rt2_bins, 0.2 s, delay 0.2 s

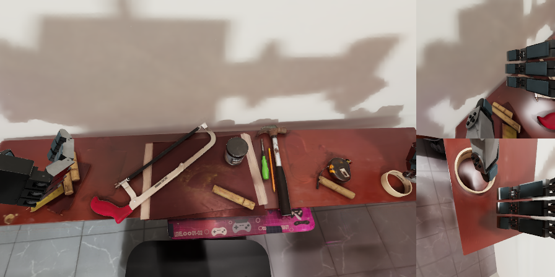R 501 -712 35, -10 0 -99, -72 69 7, 28, tips -111 -68 128, -99 -99 128, -76 -118 128, -53 -137 121. L 457 408 239, 89 27 -37, 27 -96 -5, 65, tips -111 58 136, -123 131 137, -98 149 137, -75 170 129. Base. Camera 226 23 734, 49 -6 -87, -1 -100 6

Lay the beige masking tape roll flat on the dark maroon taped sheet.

0 130 128 115 128 127 128 193 128 128 128 128 128 128 128 128 128 128 128 128 128 128 128 128 128 128 112 128 128 128 128 128 128 128 128 128 128 128 128 128 128 128
